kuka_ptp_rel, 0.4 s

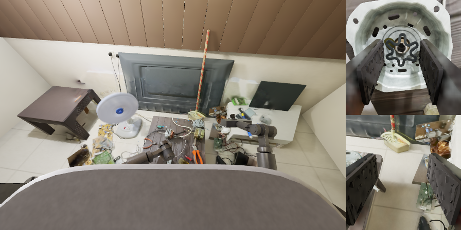R joints 112 -76 -85 -87 17 65 -7, 599 -419 260, 71 2 -70, 2 -100 -1, 43. L joints -98 -109 149 -60 1 81 -130, 346 53 39, -1 1 -100, 93 -36 -1, 32. Torso joints 137. Base. Camera 60 -4 998, 62 0 -78, 0 -100 0

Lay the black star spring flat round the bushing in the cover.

R: GRIP(41.8)
L: PTP_REL {A1 -0.07, A2 -0.13, A3 0.02, A4 1.51, A5 0.05, A6 -1.29, A7 -0.15}
L: GRIP(28.5)
